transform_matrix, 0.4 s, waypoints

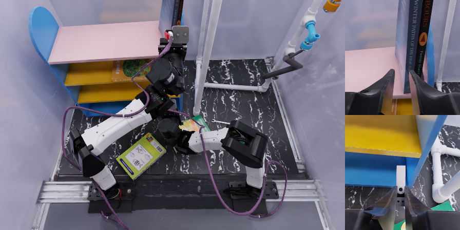R 331 34 143, 99 1 -11, 2 -99 14, 12. L 371 38 498, 97 6 23, 9 -99 -11, 24. Camera -181 18 963, 51 2 -86, 0 -100 -3
right matrix: 0.112 0.024 0.993 0.331 0.146 -0.989 0.007 0.034 0.983 0.144 -0.114 0.143; gripper: 0.012
left matrix: -0.219 0.086 0.972 0.371 -0.128 -0.990 0.058 0.038 0.967 -0.112 0.228 0.498; gripper: 0.024

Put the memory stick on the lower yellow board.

right matrix: 0.041 0.011 0.999 0.336 0.016 -1.000 0.011 0.047 0.999 0.015 -0.042 0.184; gripper: 0.000
left matrix: -0.221 0.078 0.972 0.372 -0.126 -0.991 0.051 0.035 0.967 -0.111 0.229 0.497
